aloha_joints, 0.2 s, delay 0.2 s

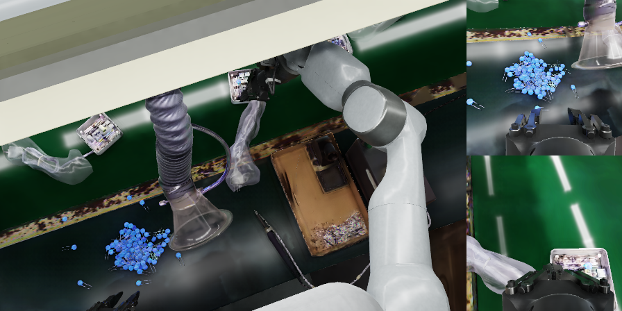R joints 18 64 -111 37 74 6 -51, 634 -205 20, 10 45 -88, 98 -22 0, 3. L joints 77 11 15 -132 -88 1 -11, 230 220 122, 38 -43 -82, -31 -89 33, 44. Camera 126 2 1327, 27 -10 -96, -34 -94 0
[1.344, 0.184, 0.259, -2.311, -1.538, 0.021, -0.196, 0.50, 0.320, 1.120, -1.929, 0.642, 1.299, 0.105, -0.882, 0.03]

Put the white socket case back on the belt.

[1.344, 0.184, 0.259, -2.311, -1.538, 0.021, -0.196, 0.51, 0.318, 1.122, -1.927, 0.640, 1.302, 0.099, -0.880, 0.17]
